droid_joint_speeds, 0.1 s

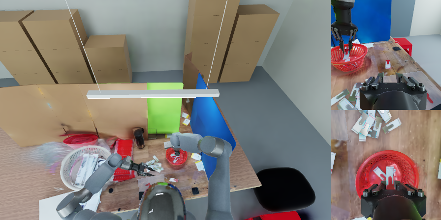R joints 47 84 -116 74 61 -25 -34, 579 -75 71, 17 -3 -98, 97 18 16, 20. L joints 29 -39 18 -83 -31 -4 69, 410 93 90, -8 -88 -47, -100 9 0, 32. Camera -73 -11 1296, 68 3 -73, 4 -100 0

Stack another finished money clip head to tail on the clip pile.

[0.23, 0.01, -0.12, 0.39, -0.40, 0.25, 0.12, 1.00, 0.00, 0.00, 0.00, 0.00, 0.00, 0.00, 0.00, 0.67]
